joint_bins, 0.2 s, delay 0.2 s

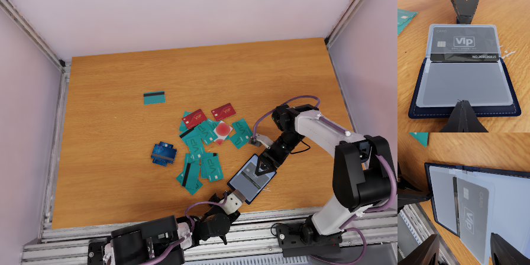R joints 8 108 64 -70 -33 -38, 215 -180 49, -43 49 -76, 48 -59 -65, 45. L joints -80 115 30 57 -26 -14, 144 -90 16, 57 -70 -43, -77 -63 1, 0. Camera 68 32 864, 34 -1 -94, -9 -100 -2

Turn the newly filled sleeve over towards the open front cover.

135 122 122 132 123 136 95 128 128 128 128 128 128 0
